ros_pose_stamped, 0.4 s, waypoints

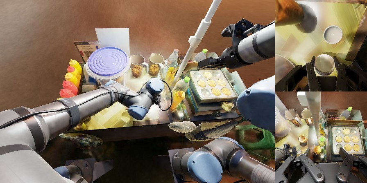R 377 -361 400, 45 -2 -89, 0 -100 2, 88. L 362 -54 62, 12 22 -97, -98 -10 -14, 56. Camera 73 -6 752, 50 -8 -86, -9 -100 3
right_pose: {position: {x: 0.3774, y: -0.3605, z: 0.3999}, orientation: {x: 0.973, y: 0.001, z: 0.232, w: 0.012}}
right_gripper: {position: 0.0876}
left_pose: {position: {x: 0.3624, y: -0.0537, z: 0.0622}, orientation: {x: -0.741, y: 0.660, z: 0.030, w: 0.121}}
left_gripper: {position: 0.0564}

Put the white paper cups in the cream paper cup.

right_pose: {position: {x: 0.3773, y: -0.3608, z: 0.3999}, orientation: {x: 0.972, y: 0.001, z: 0.233, w: 0.012}}
left_pose: {position: {x: 0.4170, y: -0.0946, z: 0.1364}, orientation: {x: -0.842, y: 0.474, z: -0.206, w: 0.152}}
left_gripper: {position: 0.0556}
